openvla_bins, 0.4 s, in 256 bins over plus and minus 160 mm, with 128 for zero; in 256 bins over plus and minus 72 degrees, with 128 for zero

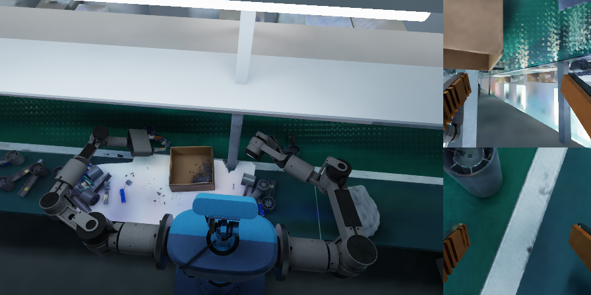R 303 56 1289, 48 34 81, 28 82 -51, 68. L -299 -21 1293, 81 2 59, -35 -79 51, 67. Camera 1203, 1 -54 -84

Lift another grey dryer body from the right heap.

88 161 96 128 127 150 255 202 160 87 130 143 146 255
